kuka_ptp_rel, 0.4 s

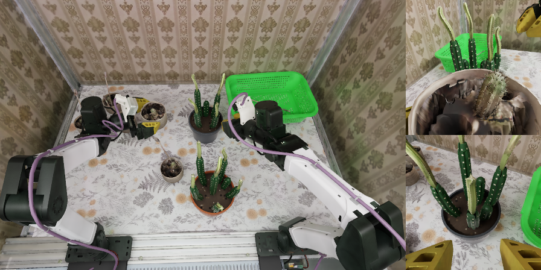R joints 22 71 51 -9 -10 -3, 354 -129 229, 73 48 -50, 53 -85 -3, 39. L joints -3 94 49 32 65 13, 385 134 223, 37 -93 -10, -93 -37 -1, 84. Camera -91 -12 840, 54 -3 -84, -3 -100 2

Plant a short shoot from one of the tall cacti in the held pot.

R: PTP_REL {A1 1.39, A2 6.52, A3 5.02, A4 1.36, A5 0.38, A6 1.11}
R: GRIP(40.3)
L: GRIP(72.6)
